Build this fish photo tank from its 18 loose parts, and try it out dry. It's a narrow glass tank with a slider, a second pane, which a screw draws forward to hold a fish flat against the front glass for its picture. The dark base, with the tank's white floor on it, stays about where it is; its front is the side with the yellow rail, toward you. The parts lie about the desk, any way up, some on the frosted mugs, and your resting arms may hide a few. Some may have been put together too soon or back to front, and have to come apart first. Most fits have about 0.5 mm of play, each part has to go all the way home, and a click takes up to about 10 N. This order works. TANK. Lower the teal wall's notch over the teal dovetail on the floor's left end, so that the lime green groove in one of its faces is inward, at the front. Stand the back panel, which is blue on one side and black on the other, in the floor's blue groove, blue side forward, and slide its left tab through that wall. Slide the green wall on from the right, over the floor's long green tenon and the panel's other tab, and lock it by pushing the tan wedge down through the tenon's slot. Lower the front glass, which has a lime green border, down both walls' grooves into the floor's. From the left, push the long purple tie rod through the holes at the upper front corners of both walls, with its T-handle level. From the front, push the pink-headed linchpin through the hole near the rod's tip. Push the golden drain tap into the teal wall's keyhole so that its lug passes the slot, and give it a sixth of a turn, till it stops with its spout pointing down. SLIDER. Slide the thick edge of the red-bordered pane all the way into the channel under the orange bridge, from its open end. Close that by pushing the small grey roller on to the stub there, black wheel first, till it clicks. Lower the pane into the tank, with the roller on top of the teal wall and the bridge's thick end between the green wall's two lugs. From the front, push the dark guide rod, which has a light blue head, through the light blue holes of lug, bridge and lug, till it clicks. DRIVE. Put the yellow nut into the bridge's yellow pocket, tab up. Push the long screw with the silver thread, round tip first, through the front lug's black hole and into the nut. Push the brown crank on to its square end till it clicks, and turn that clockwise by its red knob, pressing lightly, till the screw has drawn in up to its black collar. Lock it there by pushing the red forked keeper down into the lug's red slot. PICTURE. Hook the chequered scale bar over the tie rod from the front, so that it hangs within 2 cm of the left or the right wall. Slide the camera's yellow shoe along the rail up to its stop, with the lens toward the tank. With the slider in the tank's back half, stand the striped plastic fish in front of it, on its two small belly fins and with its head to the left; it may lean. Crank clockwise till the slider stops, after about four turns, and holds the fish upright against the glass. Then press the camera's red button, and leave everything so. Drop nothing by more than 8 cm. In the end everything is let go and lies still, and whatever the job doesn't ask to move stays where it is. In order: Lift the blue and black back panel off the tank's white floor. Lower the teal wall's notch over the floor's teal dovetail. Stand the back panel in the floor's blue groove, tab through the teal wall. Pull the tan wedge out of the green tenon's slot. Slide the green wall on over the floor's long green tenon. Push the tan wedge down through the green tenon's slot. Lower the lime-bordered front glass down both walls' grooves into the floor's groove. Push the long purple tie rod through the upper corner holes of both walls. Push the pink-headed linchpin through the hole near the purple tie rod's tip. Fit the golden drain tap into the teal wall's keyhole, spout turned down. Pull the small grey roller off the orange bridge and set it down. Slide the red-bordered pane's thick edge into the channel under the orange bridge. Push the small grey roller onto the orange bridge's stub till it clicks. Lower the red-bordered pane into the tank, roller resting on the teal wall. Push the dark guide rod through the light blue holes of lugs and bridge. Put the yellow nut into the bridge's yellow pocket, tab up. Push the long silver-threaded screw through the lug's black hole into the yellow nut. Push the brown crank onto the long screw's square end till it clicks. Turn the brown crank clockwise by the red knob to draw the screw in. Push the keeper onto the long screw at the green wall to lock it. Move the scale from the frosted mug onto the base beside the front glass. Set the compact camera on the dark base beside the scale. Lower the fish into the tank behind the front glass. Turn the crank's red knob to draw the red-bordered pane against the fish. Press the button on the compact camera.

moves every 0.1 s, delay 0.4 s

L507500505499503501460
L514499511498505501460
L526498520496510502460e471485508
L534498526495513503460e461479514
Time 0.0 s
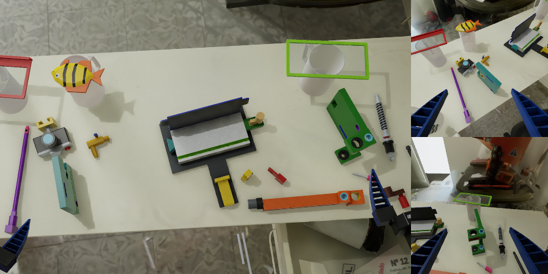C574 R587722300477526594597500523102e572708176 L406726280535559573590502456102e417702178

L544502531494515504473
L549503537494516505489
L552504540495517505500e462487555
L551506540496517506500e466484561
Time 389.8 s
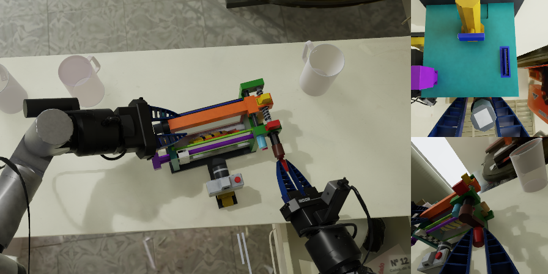C574 R537756309460521589581553524017e610698216 L487749328584550523474500597034e411697252

R492484498
R494483499 L500500499
R498482500 L500500499
R501482501 L500500499
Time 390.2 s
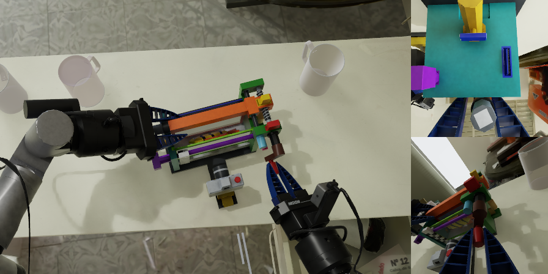C574 R532753308459521589581553525017e608700214 L487749327584550522474500597034e410698251

R505484502 L500500499
R507485503 L501500498
R510487504
R512488505
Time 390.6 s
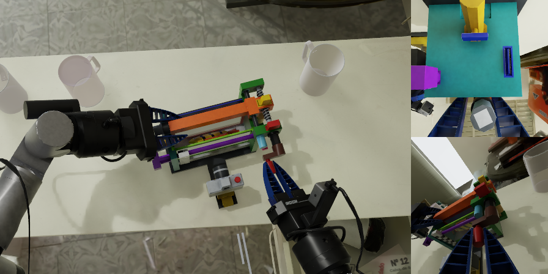C574 R530748307459521589581554524017e609699212 L487749327584550522474500597034e410698251

R514492505 L500500499
R515495506
R515499506 L500500499
R516501506 L500500499
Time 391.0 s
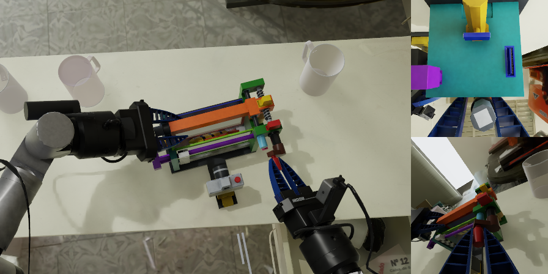C574 R533743308459521589581554525017e612696212 L487749327584550522474500597034e410698251

R516505506 L500500498
R516508506e500500496
R513512505e498502496
R511515504 L500500499
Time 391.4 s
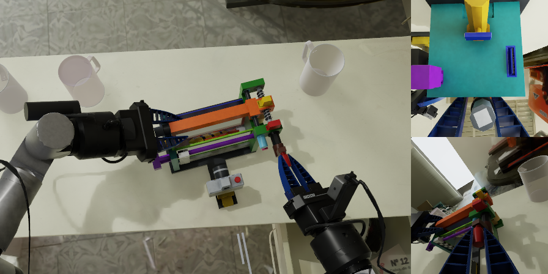C574 R537742309458520588580554525017e615693212 L488749326584550522474500597034e410698250

R505515502 L501500499
R502515501 L501500499
R498515500 L501500498
R495514499
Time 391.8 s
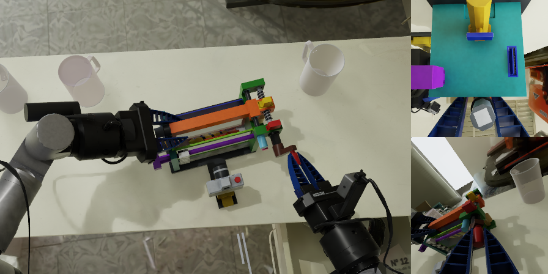C574 R543745311459520589581554525017e615693211 L488749326584550522474500597034e409698250

R492512497
R490511497 L501500499
R487508496 L501500498
R485506495
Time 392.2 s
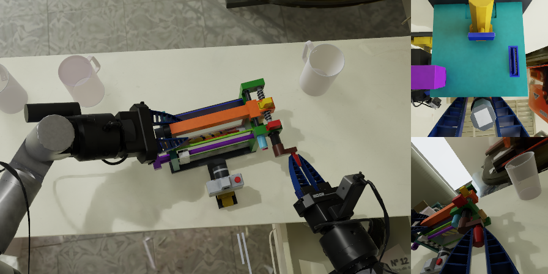C574 R543751311459520589581553525017e613695212 L488749325584550523474500597034e409698250

R484502495
R484500494 L500500499
R484496494 L501500498
R484492495
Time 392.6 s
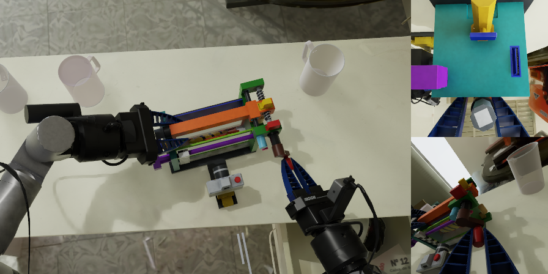C574 R540755310459521589581553525017e610698212 L488749325584550523474500597034e409698249

R490493497
R495495499e497502494
R498497500e498502495
R499497500
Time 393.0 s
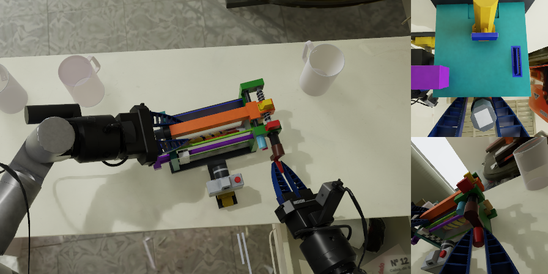C574 R535755308460521589581553524017e607701211 L488749325584550523474500596034e409698249

R499498500
R499498500
hold
hold
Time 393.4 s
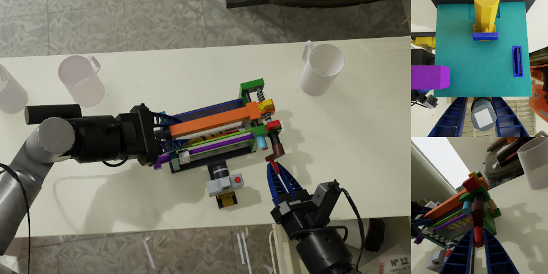C574 R533754308459521589581554525017e606702209 L488749325584550523474500597034e409698249

hold
hold
hold
hold
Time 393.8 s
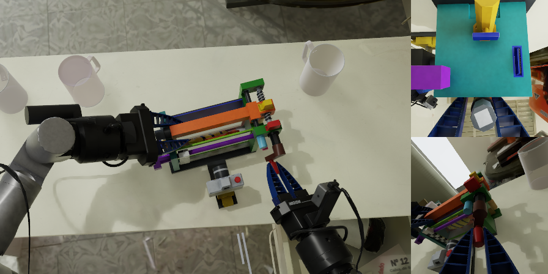C574 R533754308459521589581554525017e606702209 L488749325584550523474500597034e409698249

hold
R497496499
R493492498 L500500499
R493487499
R495485499 L500500499
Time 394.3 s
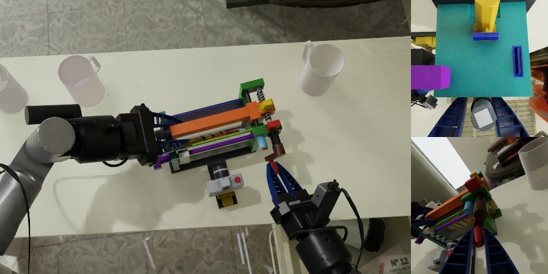C574 R532754308459521589581553525017e606702209 L488749325584550523474500597034e409698249

R498485500 L500500499
R501485501 L500500499
R505486502 L500500499
R507486503 L500500499
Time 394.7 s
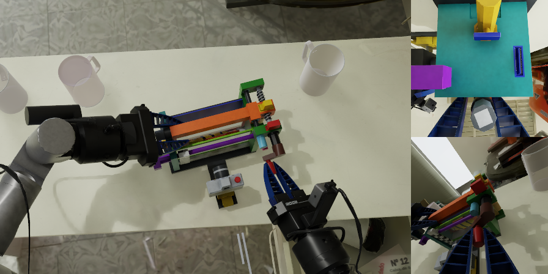C574 R530751307459521589581553525017e606702208 L488749324584550522474500597034e409698249

R510489504 L500500499
R512490504 L500500499
R513494505 L501500498
R514496506e505494496
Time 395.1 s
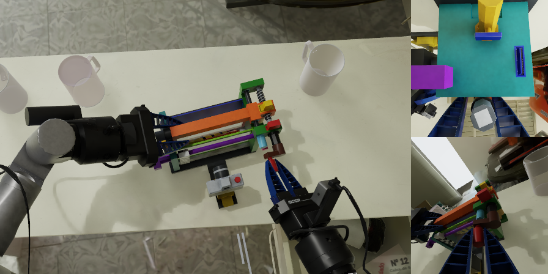C574 R531745307459521589581554525017e609700207 L488749324584550522474500597034e408698249

R515500506e503496495
R517502506 L500501499
R516506506 L500501498
R515510506
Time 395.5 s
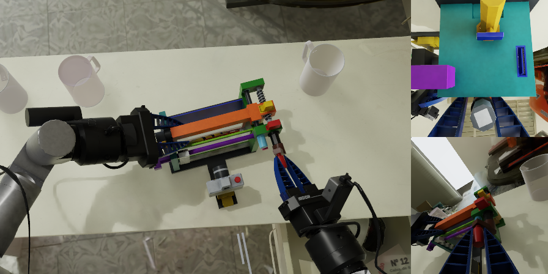C574 R535742309458521589580554525017e612696207 L488749323584550523474500597034e408698248

R513513505 L500500499
R511516504
R507517503 L500500499
R503517501 L500500498
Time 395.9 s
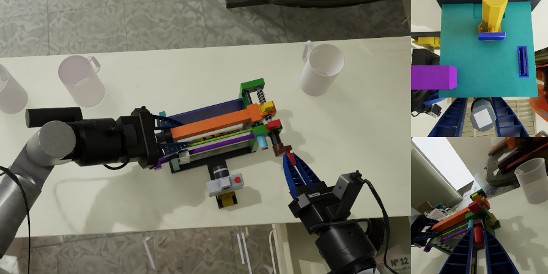C574 R540742310458520589580554526017e613695206 L488749323584550523474500597034e408698248

R499517500
R496517499 L501500499
R492515497
R490514497 L501500499
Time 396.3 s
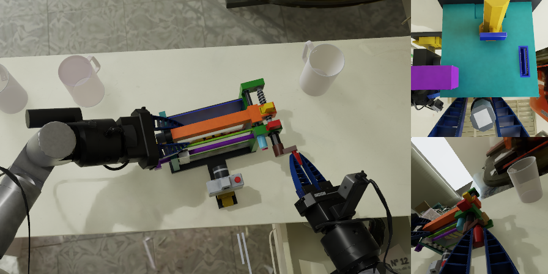C574 R543747311459520589581553525017e613695207 L488749323584550523474500597034e408698248

R487511496 L501500498
R485508495
R485504495
R484502494 L501500499
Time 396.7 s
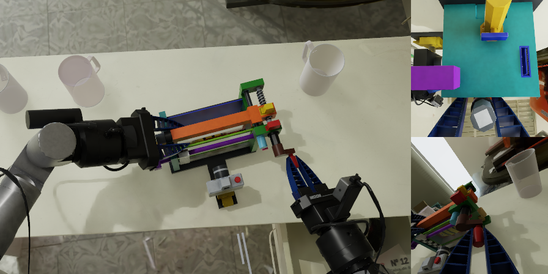C574 R542753311460520589581553525016e610698208 L488749322584550523474500596034e408698247

R483498494e490508489 L501500498
R484494495e490507488 L501500498
R488490496
R489489497 L500500499
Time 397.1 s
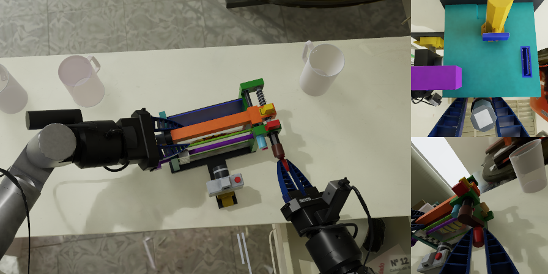C574 R538755309460520589581553525017e606702207 L488749322584550523474500596034e407698247

R492486498 L500500499
R495485499 L500500499
R498484500 L500500499
R501485501 L500500499
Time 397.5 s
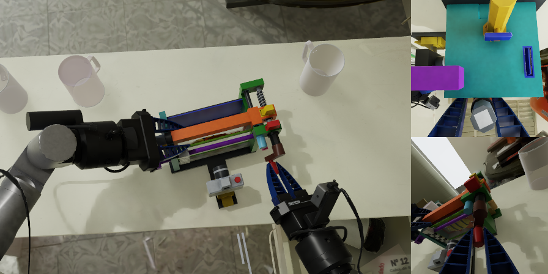C574 R532753308459521589581553525017e603704204 L489749322584550522474500597034e407698247

R505485502 L500500499
R507486503 L500500498
R505492503
R503497502
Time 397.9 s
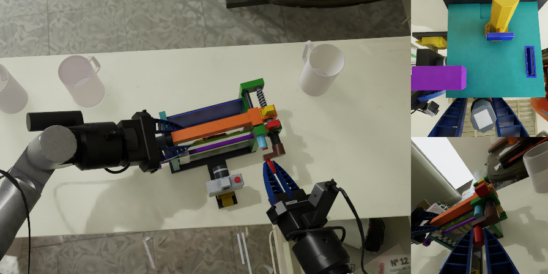C574 R530748307459521589581554524017e603704201 L489749321584550522474500597034e407698247

R501499501
hold
hold
hold
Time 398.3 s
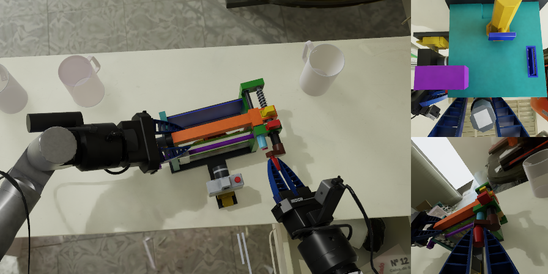C574 R532744308459521589581554525017e606701201 L489749321584550522474500597034e407698246

hold
R504496502
R507493503
R510493504
R512494504 L500500499
R513497505
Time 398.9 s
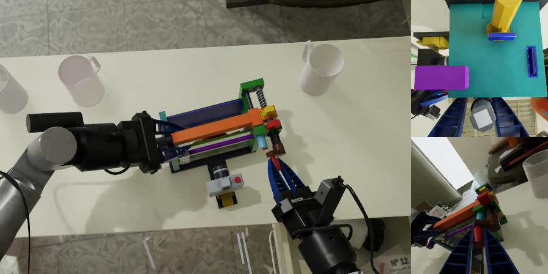C574 R532744308459521589581554525017e606701201 L489749321584550523474500597034e407698246

R513499505 L500500499
R514502505
R515505505
R514508505
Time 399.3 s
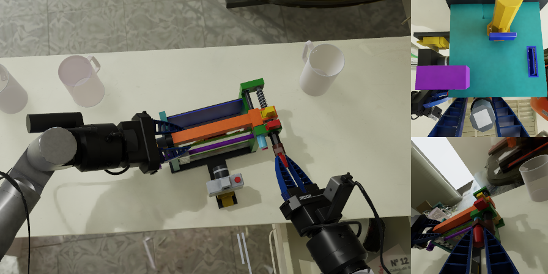C574 R535742309459521589580554525017e608699201 L489749321584550523474500597034e407698246

R513511505
R510509503
R506506502
R504504501
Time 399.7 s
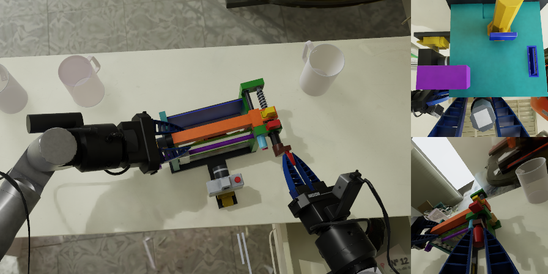C574 R539742310458520588580554526017e610697201 L489749320584550523474500597034e407698246

R503503501
R503503501
R503503501
R502503501
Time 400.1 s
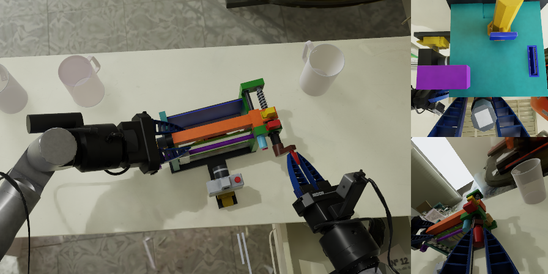C574 R542744311458520589580554526017e610697201 L489749320584550523474500597035e407698246

R502502501
R502502501
R502502501
R502502500
R502502500
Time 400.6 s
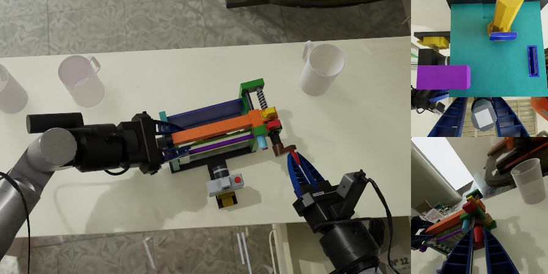C574 R542744311458520589580554526017e610697201 L489749320584550523474500597035e407698246

R502502501
R502502501
R501501500 L500500502
R500500500500500500490 L499500504
R500500500500499500520 L491495501
R500500500500499500520 L486488498
R504499491500500500514 L481485497
R508498481 L481484496
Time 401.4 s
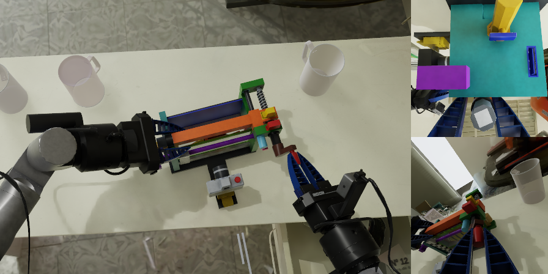C574 R542744311459520589581553525017e610697201 L488750321583550522474501597035e406698246

R509500475 L489489499
R509500475 L498495502
R504501484 L508497500500502502500
R500503492 L513497498499504506500
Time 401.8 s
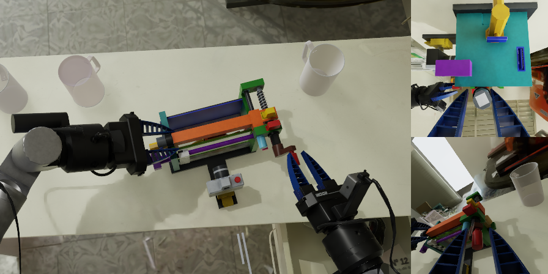C574 R544742309459519589581553526035e611696201 L482747319583551522474501597035e403695244

R498503496 L521497495499507511500
R499503497 L529498490497510514500
R499503497 L540499483496513518465
R498503497 L547499477495515521464e525487542
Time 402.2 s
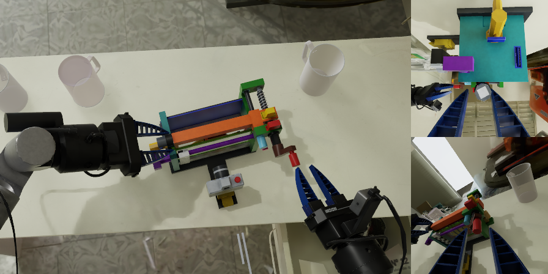C574 R547741303459519589581553526035e615690198 L481746318582554521475501597035e401693245

R500500500 L500500500500500500477
R500500500 L500500500500500500478
L500495504501502502479
L500495503
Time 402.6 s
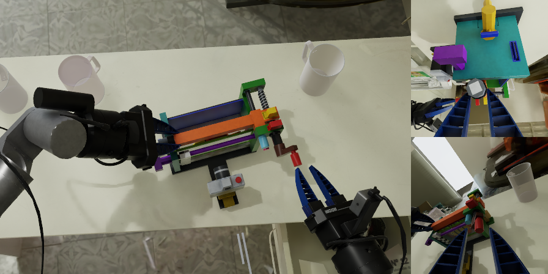C574 R547741303459519589581553526035e615690198 L484745320569571516481497598023e402686253

L501497502
L501497502
L501497502
L502498501
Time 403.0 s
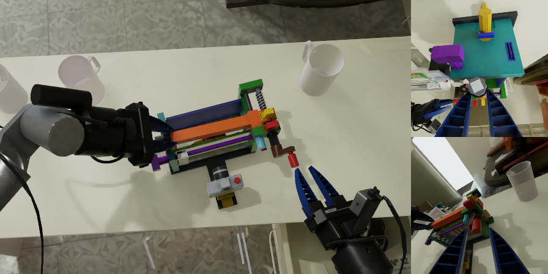C574 R546741302458520589580554526035e615690198 L483745320568572516480497598022e402685254

L502499500
L503499500
L503500499
L503499500
L503499500
L503498500
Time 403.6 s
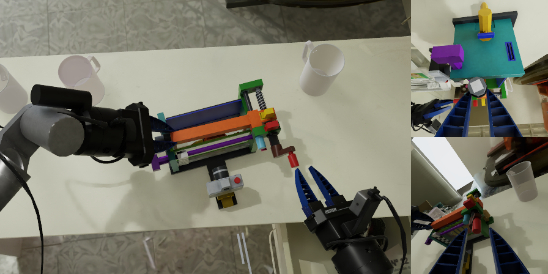C574 R546741302458520589580554526035e615690198 L483745320568572516480497598022e402685254

L503498500
L503498500
L503498500
L503498500
L502499500
L502499500
L502499500
hold
hold
L502500499
L502500498
L502500498
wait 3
